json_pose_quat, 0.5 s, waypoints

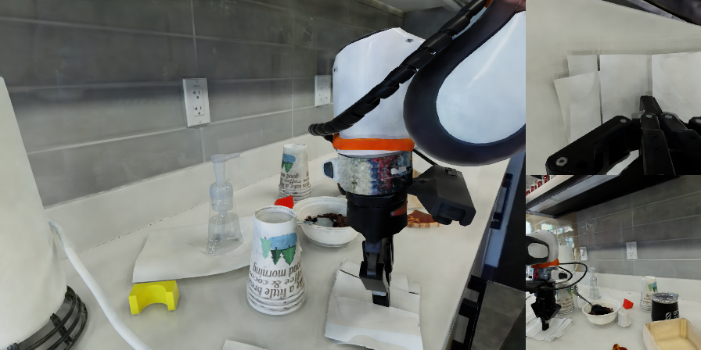R 252 193 16, -12 -5 -99, -41 91 1, 0. Camera 72 536 320, 75 -58 -31, -62 -79 -3
{"arm": {"position": [0.252, 0.193, 0.016], "rotation": [0.064, 0.209, -0.976, 0.010], "gripper": 0.000}}

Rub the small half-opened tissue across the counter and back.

{"arm": {"position": [0.249, 0.148, 0.009], "rotation": [0.069, 0.211, -0.975, 0.017]}}
